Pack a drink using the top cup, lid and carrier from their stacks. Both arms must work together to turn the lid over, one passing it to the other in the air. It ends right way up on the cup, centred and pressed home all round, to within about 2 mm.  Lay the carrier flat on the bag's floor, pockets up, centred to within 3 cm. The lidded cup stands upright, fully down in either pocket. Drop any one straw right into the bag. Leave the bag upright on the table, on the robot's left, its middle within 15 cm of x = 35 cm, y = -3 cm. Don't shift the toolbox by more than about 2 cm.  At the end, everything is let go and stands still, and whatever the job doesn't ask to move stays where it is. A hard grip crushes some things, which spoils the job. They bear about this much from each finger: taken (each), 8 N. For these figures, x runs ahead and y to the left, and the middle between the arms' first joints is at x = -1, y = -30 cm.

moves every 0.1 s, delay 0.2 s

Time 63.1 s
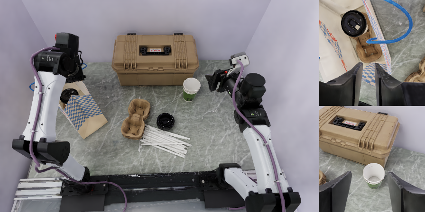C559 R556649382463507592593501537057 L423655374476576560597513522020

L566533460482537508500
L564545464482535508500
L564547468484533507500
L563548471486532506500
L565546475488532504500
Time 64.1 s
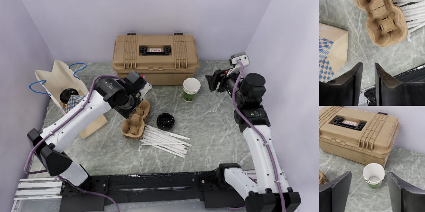C559 R556649382463507592593501537057 L472682351509592538572520433020

L570557474482544507500
L571553472482545507500
L573549471482546506500
L562547475484539504500
L547547476486533503500
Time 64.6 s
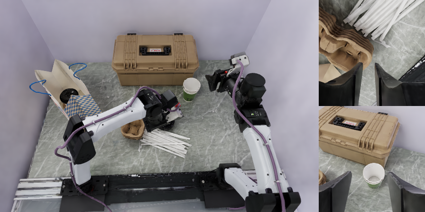C559 R556649382463507592593501537057 L498703345512598513527510404020

L525543482489521503500
L514536488493512501500
L510527490495507500500
L505525489495504501500
L503519489495503502500
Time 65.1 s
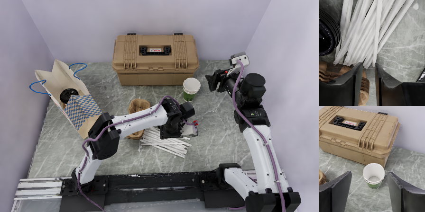C559 R556649382463507592593501537057 L509717342512599502502502400020

L502516488495503502500
L501514488494503503500
L500513487494503503500
L499512487494502504500
L499512487494502504500
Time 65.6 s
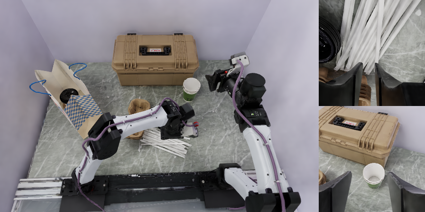C559 R556649382463507592593501537057 L510718343514599503501503400020

L499512488495502504500
L498509490496501503500
L497503494497501502500
L496499497
L496498499
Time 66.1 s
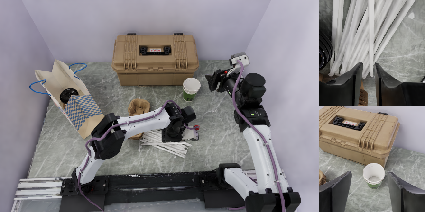C559 R556649382463507592593501537057 L511722340512599498499498400020

L497498500
L498498501
L499499502
L500499502
L500499502
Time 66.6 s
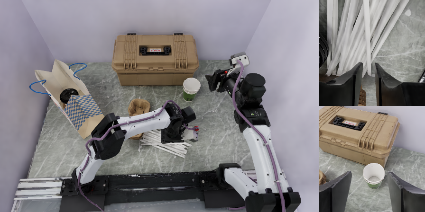C559 R556649382463507592593501537057 L510722339510599497498497400020

L500499502
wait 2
L501503501
L501507501
L501516501
L502524502
L504525503
L506524504
L507521504
L506520504
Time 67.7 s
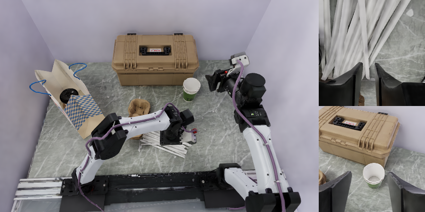C559 R556649382463507592593501537057 L508727338509599496498496400020

L505516503
L505513503
L504510503
L503509503
L502509502
